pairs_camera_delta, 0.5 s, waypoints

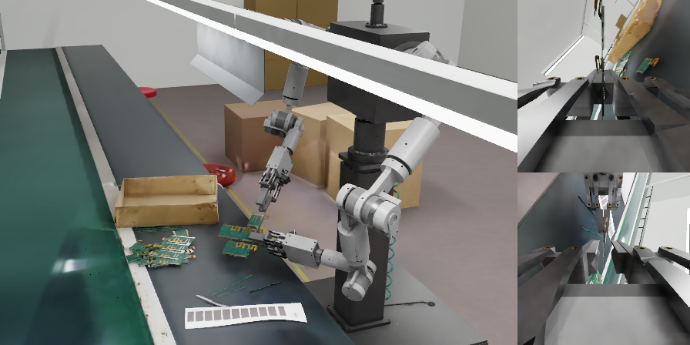R 10 97 1895, -36 75 -56, -26 -66 -71, 18. L -10 195 1816, -86 -18 48, 26 65 71, 2. Camera 917, 0 -94 -34

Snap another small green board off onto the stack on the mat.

R: position x=-13 y=+22 z=-12 rotation rx=+0.3 ry=-0.4 rz=+0.2 grip=+2 | L: position x=+0 y=-2 z=+1 rotation rx=+0.1 ry=+0.1 rz=+0.3 grip=-2
